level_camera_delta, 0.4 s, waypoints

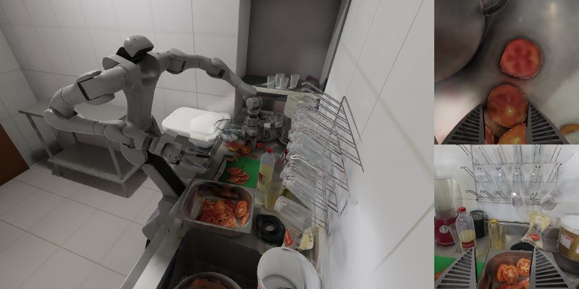R -55 588 716, 93 33 -12, -13 1 -99, 86. L 231 863 1237, -1 100 0, 51 0 -86, 68. Camera 878, 0 56 83, 100 0 0

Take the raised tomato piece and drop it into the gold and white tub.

R501500502500499500501 L507498500500499498501
